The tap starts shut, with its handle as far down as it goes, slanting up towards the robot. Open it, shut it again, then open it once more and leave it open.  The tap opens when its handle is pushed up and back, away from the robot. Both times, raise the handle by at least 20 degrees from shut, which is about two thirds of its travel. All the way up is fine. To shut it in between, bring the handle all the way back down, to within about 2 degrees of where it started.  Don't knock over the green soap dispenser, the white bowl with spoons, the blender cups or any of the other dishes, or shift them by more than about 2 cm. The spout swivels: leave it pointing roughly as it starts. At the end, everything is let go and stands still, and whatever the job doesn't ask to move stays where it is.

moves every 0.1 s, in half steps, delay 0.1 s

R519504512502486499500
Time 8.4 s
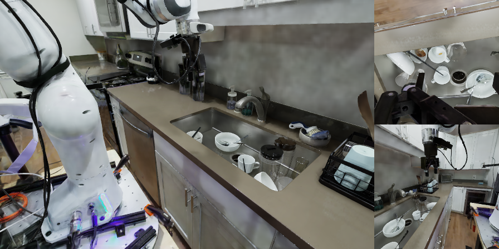C528 R505552432514598489459516590088e418457353

R538508523504472495500
R573514544505446490500
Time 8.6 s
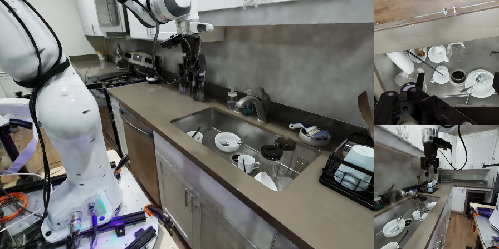C528 R508552434516598492452515587088e419457353

R600520557506428487500
R623526571503412482500
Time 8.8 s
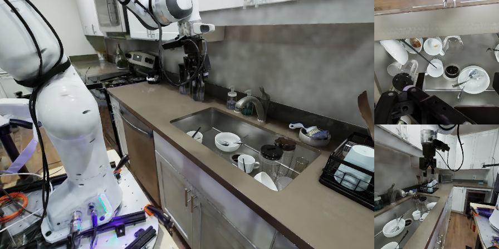C528 R512553437520598496442515580088e422457355

R637530581500404478500
R645530590497398473500
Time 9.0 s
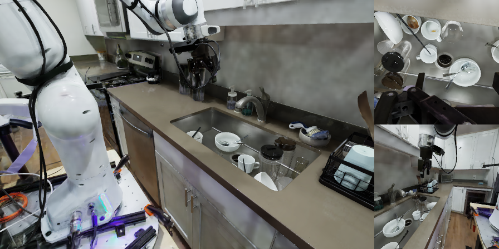C528 R522555442526597503426518565088e427457357

R648530595495396470500
R649530597491398463500
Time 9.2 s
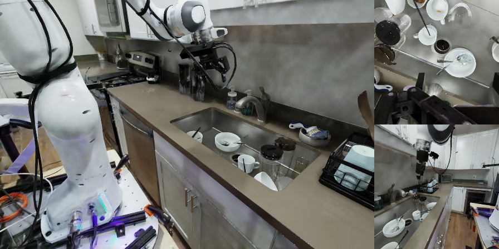C528 R532558448531594510413524544088e433458361

R651528596489398460500
R651528596484400456500
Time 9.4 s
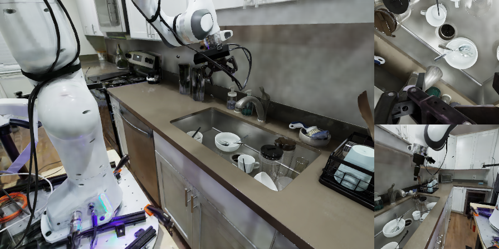C528 R545560456538590519408536514088e443460367

R654528596482402452500
R651526591481408451500
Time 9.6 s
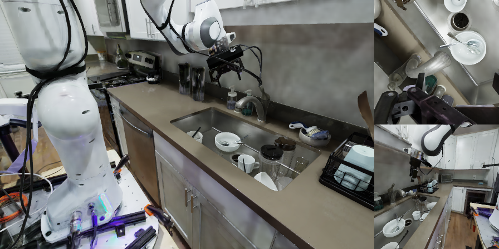C528 R555562462543587525412547490088e450463371

R645526590482414450500
R631522583485430455500
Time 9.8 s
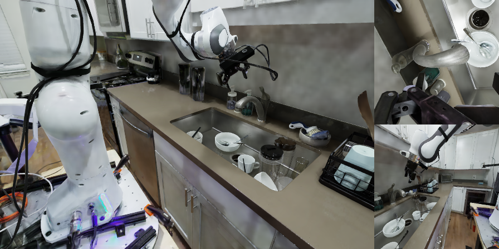C528 R562564467546583530420554474088e456466374

R617520575490444462500
R595512563496464472500
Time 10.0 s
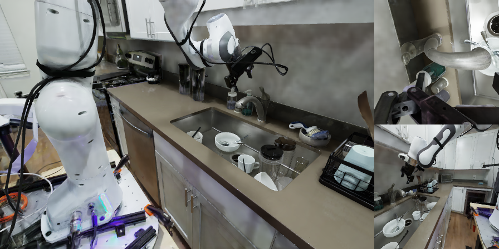C528 R570566471550580535431560461088e463470377

R578506555503478479500
R554500539503488486500
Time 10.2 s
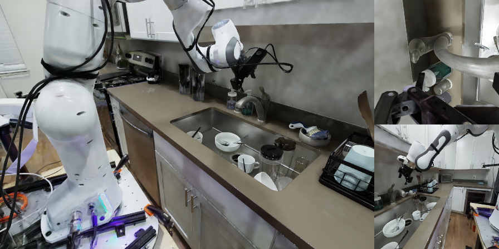C528 R576567475551577538436564457088e468474379

R533496526502492489500
R521492515500494493500
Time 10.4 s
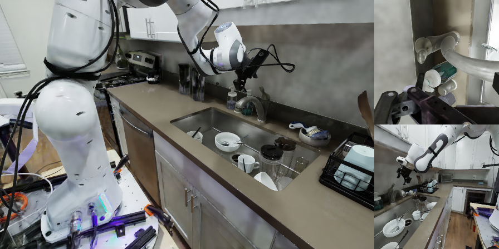C528 R578568477552576539438565456088e470476380

R515492509500496493500
R513492506500496496500
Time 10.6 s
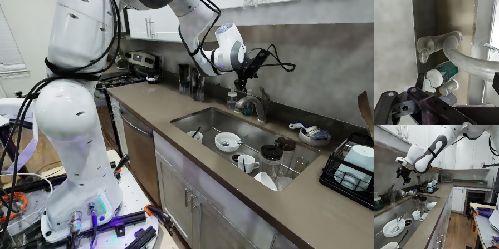C528 R579568477552575540438566456088e470476380

R510494505
R509496504
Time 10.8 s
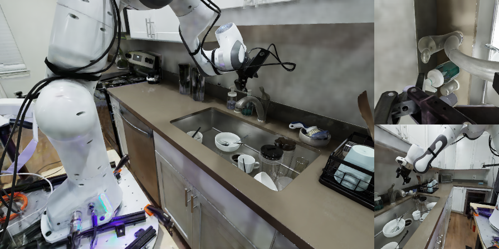C528 R579567478553575540440566456088e471477380

R507498503
R504500502
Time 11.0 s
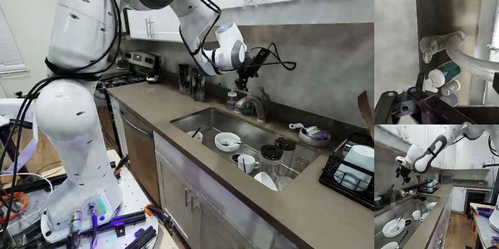C528 R580567478553575540440566455088e471477380

hold
hold
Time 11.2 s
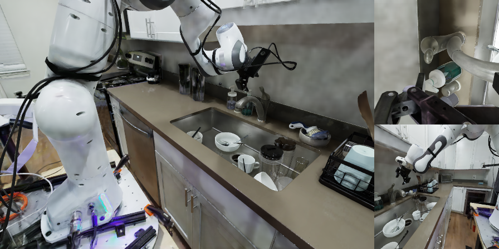C528 R580567478553575540440567455088e471477380

hold
hold
